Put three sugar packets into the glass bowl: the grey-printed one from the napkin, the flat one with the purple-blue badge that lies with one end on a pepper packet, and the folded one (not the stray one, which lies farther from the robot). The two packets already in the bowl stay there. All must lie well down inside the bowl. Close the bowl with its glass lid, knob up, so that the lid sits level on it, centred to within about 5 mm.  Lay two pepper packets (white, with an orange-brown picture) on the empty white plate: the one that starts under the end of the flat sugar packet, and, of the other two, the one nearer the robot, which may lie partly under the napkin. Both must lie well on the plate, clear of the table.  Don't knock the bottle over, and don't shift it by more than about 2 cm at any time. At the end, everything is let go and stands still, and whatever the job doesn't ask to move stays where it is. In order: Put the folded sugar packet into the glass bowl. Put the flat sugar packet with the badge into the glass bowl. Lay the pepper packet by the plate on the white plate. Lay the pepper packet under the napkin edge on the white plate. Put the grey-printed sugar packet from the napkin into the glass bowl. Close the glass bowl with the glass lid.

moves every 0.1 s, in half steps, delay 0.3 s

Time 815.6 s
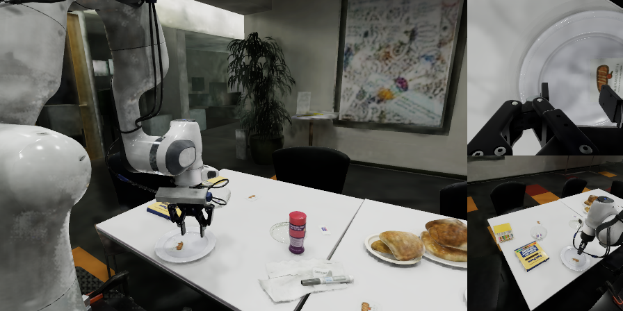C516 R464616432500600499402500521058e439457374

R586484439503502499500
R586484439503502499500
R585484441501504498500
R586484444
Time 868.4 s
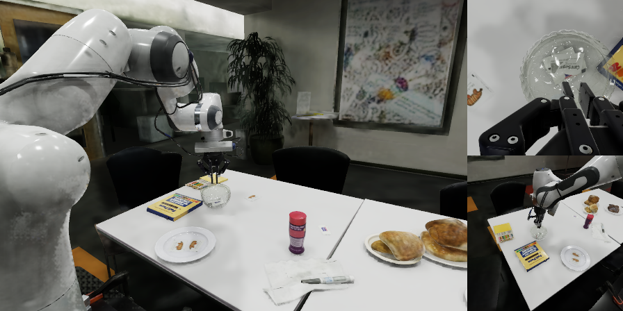C516 R476603507500600500400500500016e448488401

R501506498
R501504498
R501504498
R501504498
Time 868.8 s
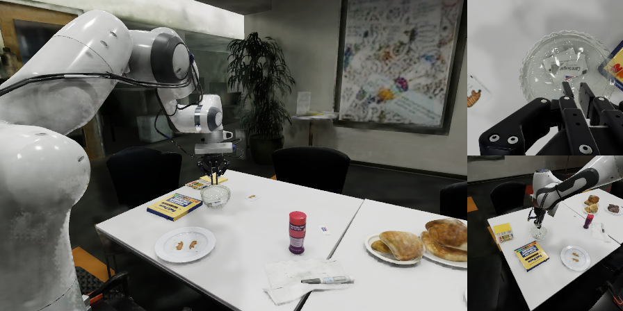C516 R476604507500600500400500500016e449489402

R501504498
R501504498500500500525
R501502498500500500525
R501502498500500500525
R499502497500500500522
R499502497499500502513
hold
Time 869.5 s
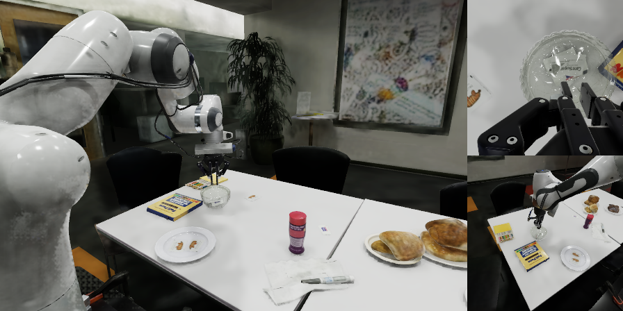C516 R476604507500600500400500500023e449489402

R499502496
hold
hold
hold
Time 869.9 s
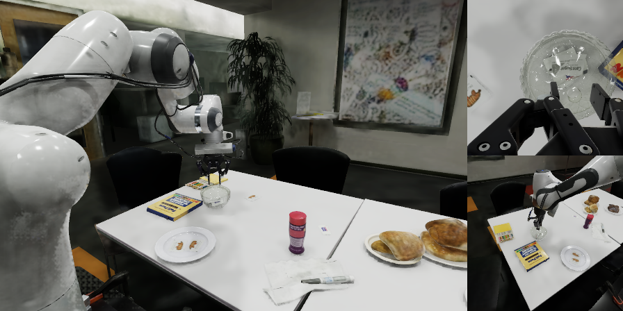C516 R477605507500600500400500500041e449489402

hold
hold
hold
hold
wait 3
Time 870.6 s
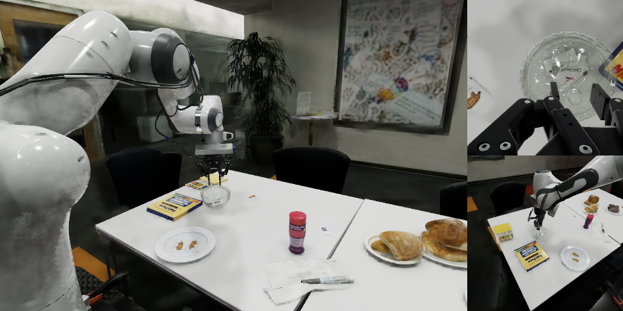C516 R477605507500600500400500501041e449489402

R497462490
R494424481
R485398452498500499540
R477382424498500499540
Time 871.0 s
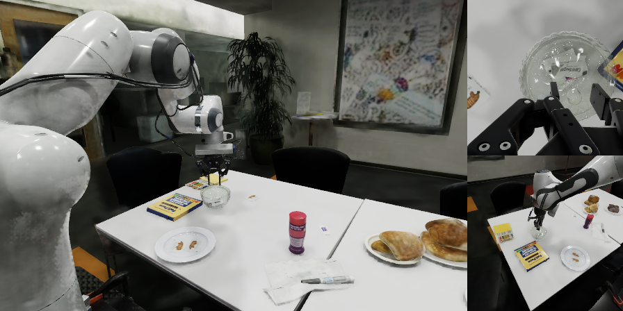C516 R476605507499600500400499500041e449488401

R467386397496500499540
R459394377496500501535
R465426398496500501526
R473456427497498501517
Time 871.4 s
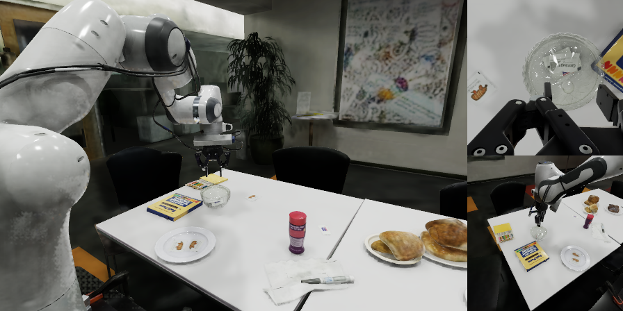C516 R476596506500600501400500501053e448483398

R484478456498498499508
R489494477
R493498489
R495496496
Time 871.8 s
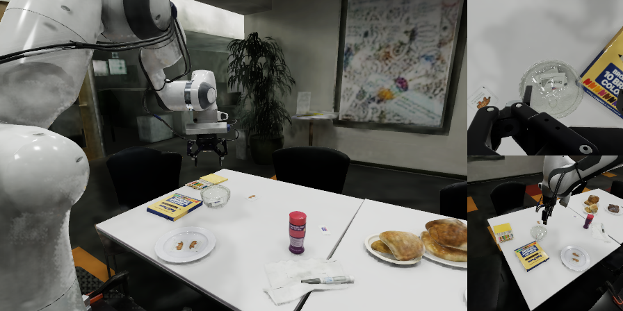C516 R473583493500600500400500501088e444468388

R498492499
R499492502
R500492500
hold
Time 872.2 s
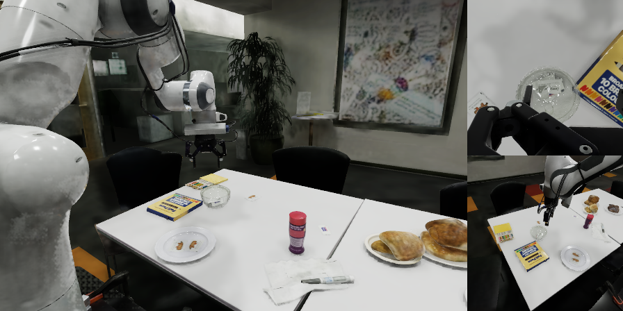C516 R471583490499600499400499500088e443467386

hold
hold
R502504501
R504502501
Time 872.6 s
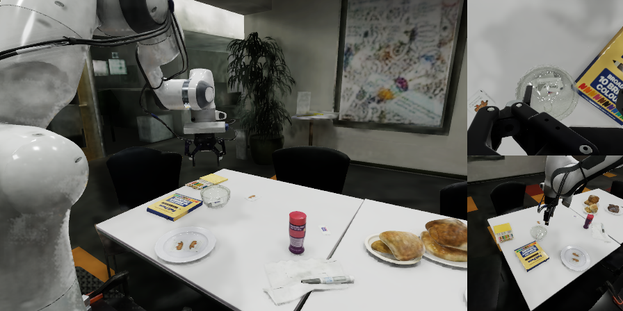C516 R471582490500600500400500500088e443466385

R504502501
R503502503
hold
hold
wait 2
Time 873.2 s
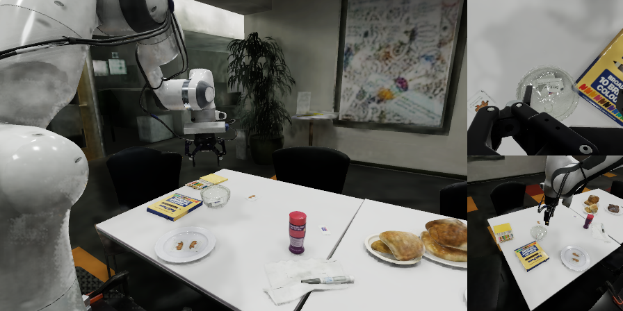C516 R471582490500600499400500500088e443466385

hold
hold
hold
hold
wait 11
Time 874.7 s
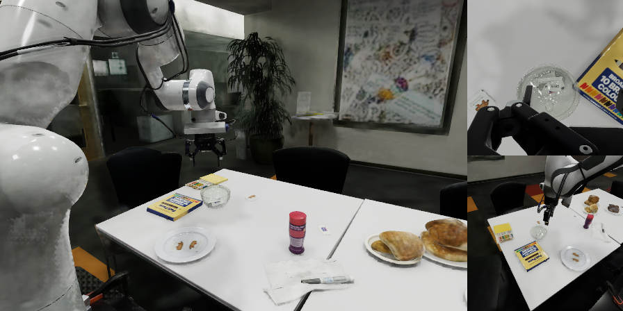C516 R471582491500600500400500500088e443466386

done
